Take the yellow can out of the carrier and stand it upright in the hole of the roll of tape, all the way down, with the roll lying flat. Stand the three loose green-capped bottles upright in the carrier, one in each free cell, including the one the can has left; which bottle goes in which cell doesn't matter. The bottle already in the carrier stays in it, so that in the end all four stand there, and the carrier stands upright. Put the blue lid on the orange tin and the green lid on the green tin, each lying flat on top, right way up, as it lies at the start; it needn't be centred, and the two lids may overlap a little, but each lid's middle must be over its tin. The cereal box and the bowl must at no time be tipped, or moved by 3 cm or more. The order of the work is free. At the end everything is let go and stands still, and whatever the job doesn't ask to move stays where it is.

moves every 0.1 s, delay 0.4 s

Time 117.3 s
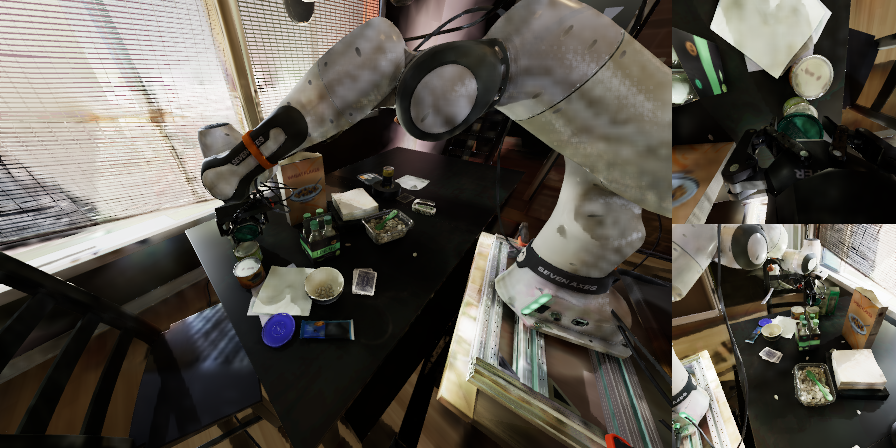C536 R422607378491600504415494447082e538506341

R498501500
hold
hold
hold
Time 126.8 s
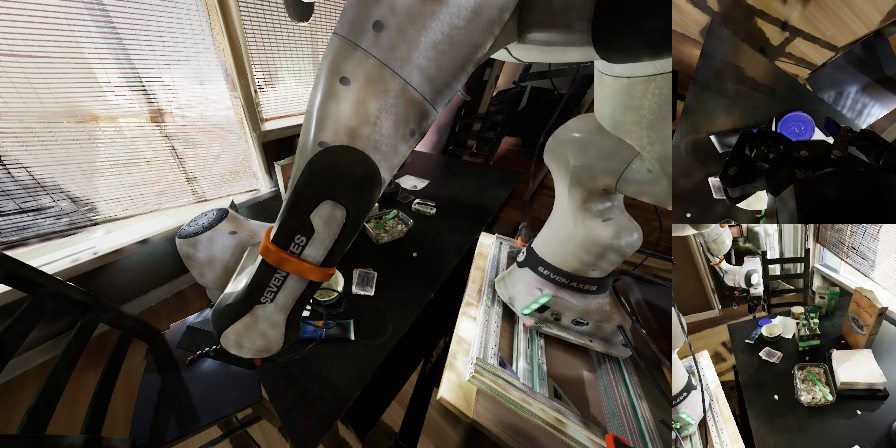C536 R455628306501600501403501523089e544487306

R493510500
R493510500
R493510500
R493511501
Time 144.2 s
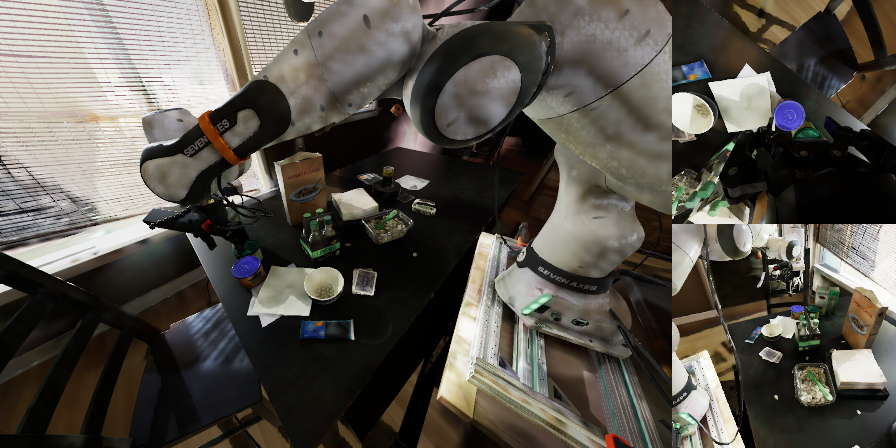C536 R421592352497600500403497523089e537500328

R511508502502499497500
R508505503502499498500
R505501503
R502498502
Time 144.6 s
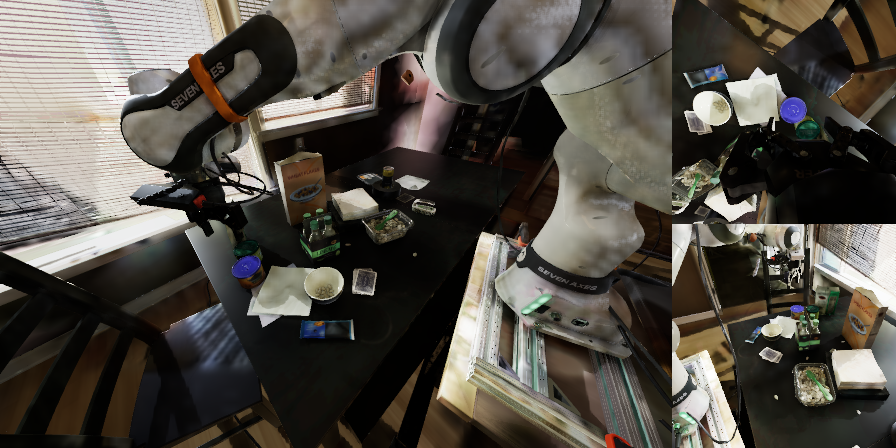C536 R425585351499600499403499524089e540492327

R501497502
R500498501
hold
hold
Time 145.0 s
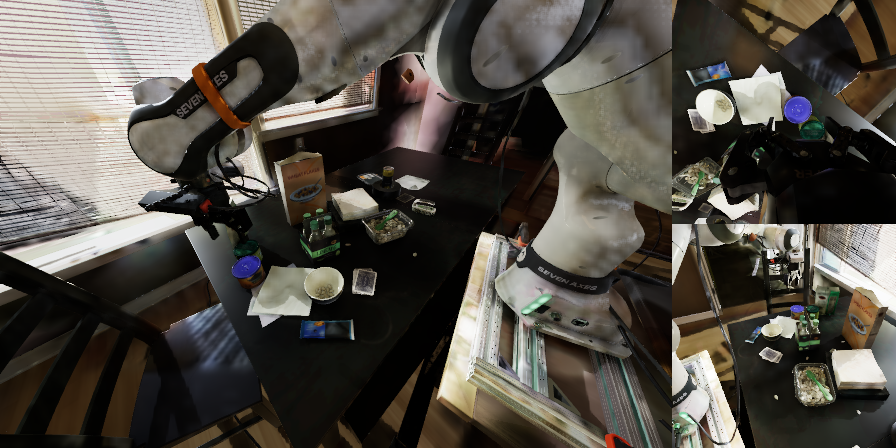C536 R427587351501600500403501523089e541491327

R498501500
R498501500
R498501500
R498501500
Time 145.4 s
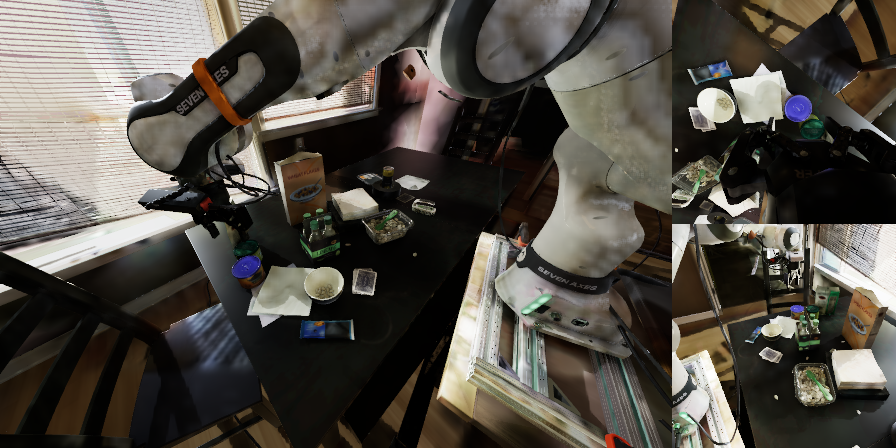C536 R427586351501600500403501523089e541491327

R498501500
hold
hold
hold
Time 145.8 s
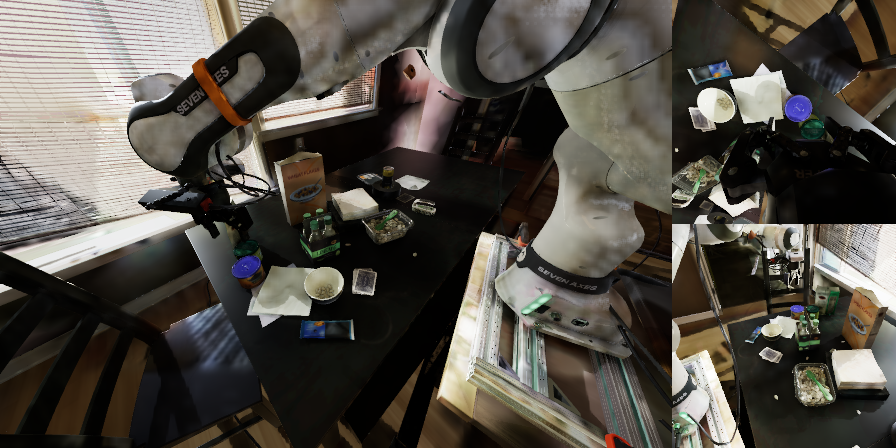C536 R427586351501600500403501523089e541491327

hold
hold
hold
hold
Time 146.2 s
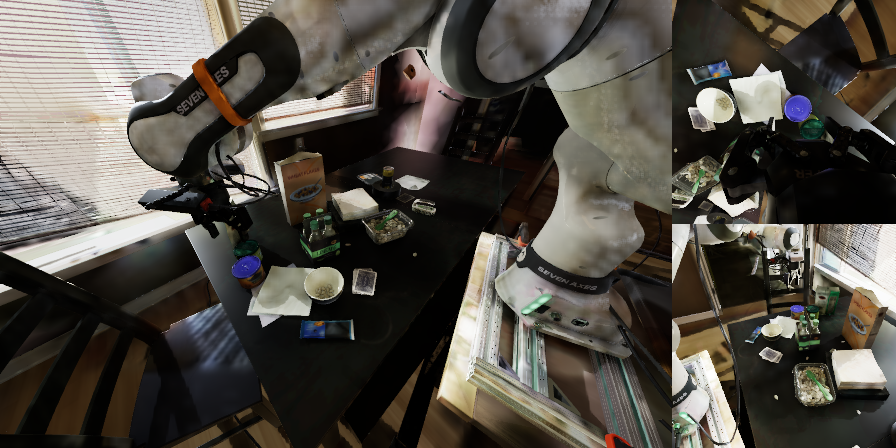C536 R427586351500600500403500523089e541491327

hold
hold
hold
hold
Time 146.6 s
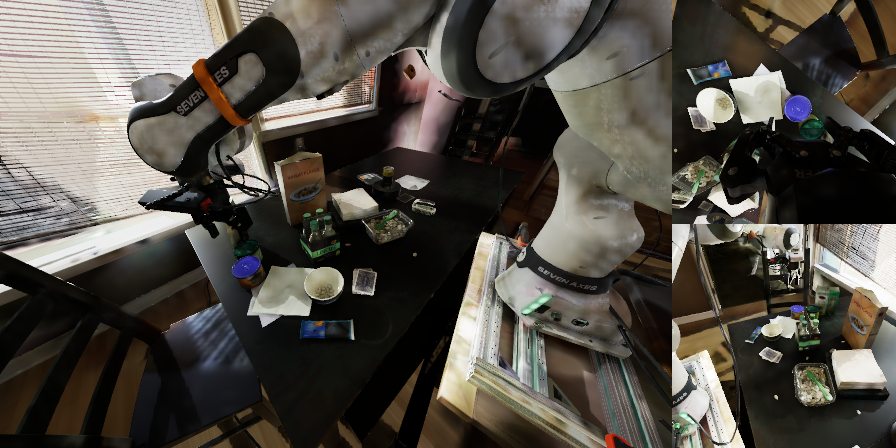C536 R427586351500600500403500523089e541491327

done
